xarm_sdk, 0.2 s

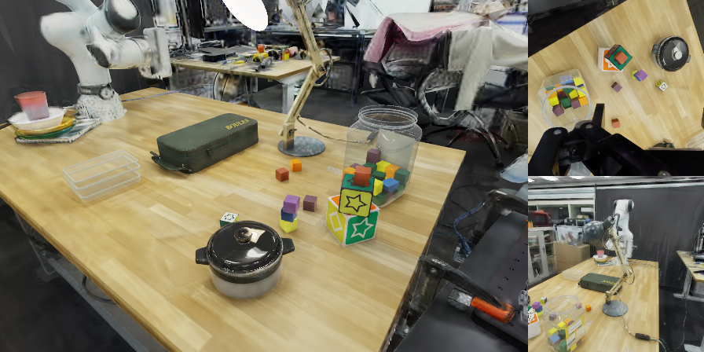R 346 5 480, 4 31 -95, 29 91 30, 88. Camera 116 518 405, 66 -56 -49, -66 -75 -3
arm.set_servo_cartesian([346.2, 4.6, 479.7, 162.2, -3.2, 163.3])
arm.set_gripper_position(850)

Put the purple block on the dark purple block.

arm.set_servo_cartesian([348.6, 8.8, 471.4, 162.6, -3.4, 161.9])
arm.set_gripper_position(579)
